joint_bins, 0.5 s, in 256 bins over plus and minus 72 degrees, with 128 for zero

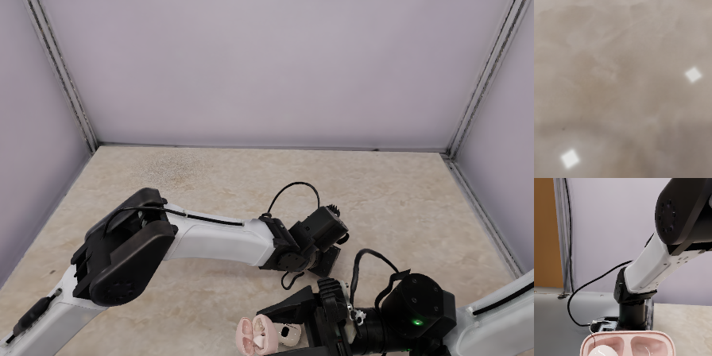R joints 72 93 22 81 -27 5, 48 -3 221, -16 97 16, 99 17 -1, 49. L joints -62 143 107 -16 -21 -23, 335 -113 15, 59 -35 -73, -52 -85 -1, 48. Camera -146 -6 657, 75 2 -66, 3 -100 0

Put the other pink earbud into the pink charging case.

128 128 128 128 128 128 109 128 128 128 128 128 128 141
